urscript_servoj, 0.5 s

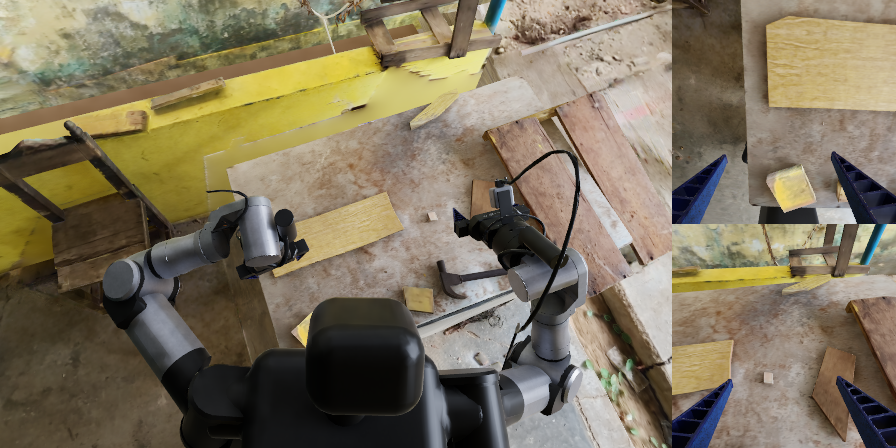R joints -19 -46 -29 -132 -60 91 -82, 443 -317 215, 80 22 -56, 26 -96 -1, 103. L joints -72 62 -41 -122 90 108 -11, 312 164 137, 8 4 -100, 42 -91 0, 103. Camera 20 1 1140, 37 2 -93, 1 -100 -1
servoj([-0.3332, -0.8068, -0.5084, -2.2990, -1.0464, 1.5857, -1.4293]) # right
rq_move(0) # right
servoj([-1.2639, 1.0748, -0.7111, -2.1309, 1.5754, 1.8778, -0.1925]) # left
rq_move(0) # left

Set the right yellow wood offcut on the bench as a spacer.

servoj([-1.1060, 0.9680, -0.9157, -2.4280, 1.5232, 1.5919, -0.8665]) # left
